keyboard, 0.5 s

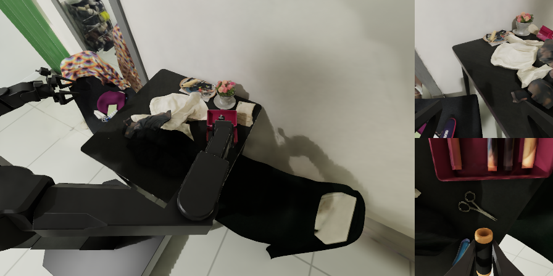R 54 697 377, 0 100 7, 100 1 -6, 17. L -620 597 642, 80 34 49, 52 0 -85, 92. Camera 805, 0 85 52, 100 0 0

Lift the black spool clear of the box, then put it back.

R> a5 f1 w60 x6
